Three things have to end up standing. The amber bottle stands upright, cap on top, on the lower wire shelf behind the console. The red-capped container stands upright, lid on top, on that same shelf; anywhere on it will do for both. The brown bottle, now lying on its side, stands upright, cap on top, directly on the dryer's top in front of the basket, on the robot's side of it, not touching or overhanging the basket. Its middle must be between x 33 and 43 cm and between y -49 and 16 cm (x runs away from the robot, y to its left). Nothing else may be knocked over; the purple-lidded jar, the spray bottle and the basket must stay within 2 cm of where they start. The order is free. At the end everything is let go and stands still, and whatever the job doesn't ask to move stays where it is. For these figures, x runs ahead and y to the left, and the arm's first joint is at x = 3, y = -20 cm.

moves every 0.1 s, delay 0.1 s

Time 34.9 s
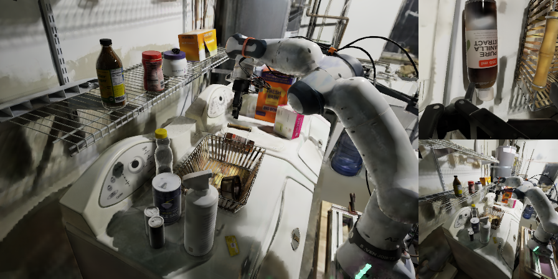C532 R537629496487584448480446418087e588559422

R506511505497497499500
R501501503
R499495501
R499493501
R500494501
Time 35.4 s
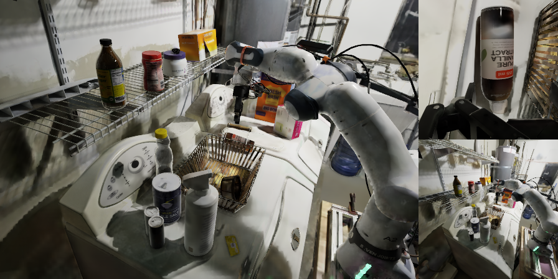C532 R539634497490583445482445419087e588566427

R501496501
R502497501
R502498501
hold
hold
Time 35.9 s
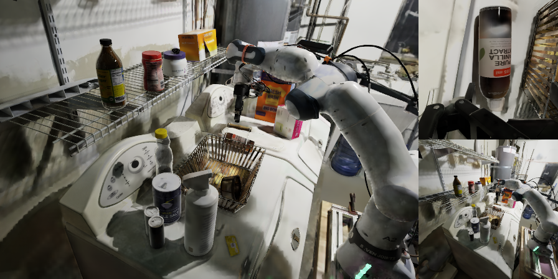C532 R539633498489583445483444419087e590566428

hold
hold
hold
R501502500
R502501500
